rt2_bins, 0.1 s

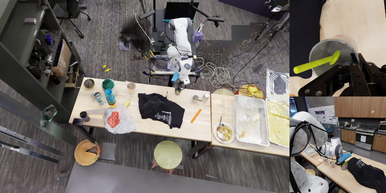R 387 0 151, 12 -9 -99, -91 38 -15, 7. Camera 1412 -373 1897, -47 0 -88, 0 100 0

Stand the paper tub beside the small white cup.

0 130 139 124 129 129 133 233
